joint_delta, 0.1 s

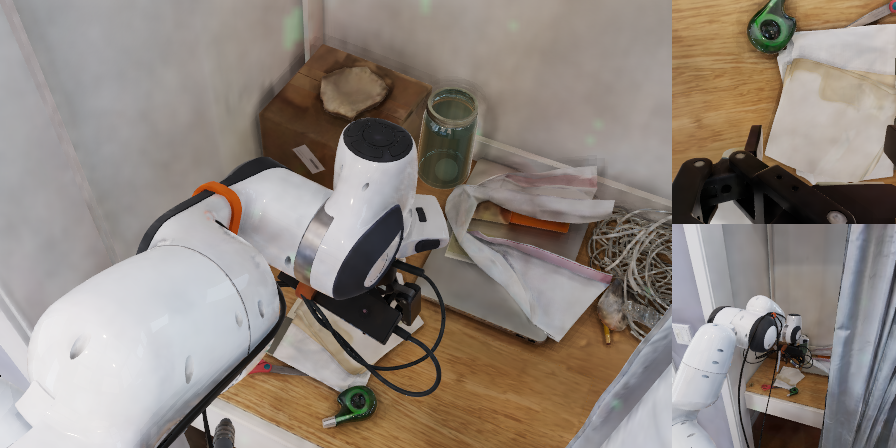R joints -1 36 11 -92 -7 129 3, 687 109 150, 1 2 -100, -17 99 2, 88. Camera 295 -210 1023, 43 41 -80, 69 -73 0

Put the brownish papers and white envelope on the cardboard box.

R508523495539487473496500
